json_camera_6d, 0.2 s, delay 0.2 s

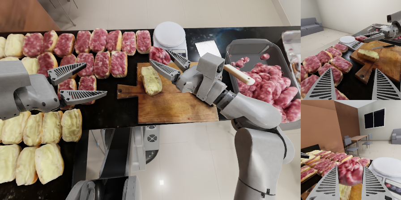R 39 -158 435, -68 -61 41, 74 -57 36, 74. L -192 -70 391, 64 -36 68, 62 76 -19, 119. Camera 494, 4 -27 -96
{"right": {"position": [0.039, -0.158, 0.435], "rotation": [-0.013, -0.546, -0.838, 0.737, -0.571, 0.361], "gripper": 0.074}, "left": {"position": [-0.192, -0.070, 0.391], "rotation": [0.449, -0.543, -0.710, 0.621, 0.761, -0.190], "gripper": 0.119}}

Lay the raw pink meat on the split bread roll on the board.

{"right": {"position": [0.025, -0.126, 0.429], "rotation": [-0.028, -0.541, -0.841, 0.628, -0.664, 0.407], "gripper": 0.069}, "left": {"position": [-0.192, -0.070, 0.391], "rotation": [0.448, -0.544, -0.709, 0.621, 0.760, -0.191], "gripper": 0.119}}
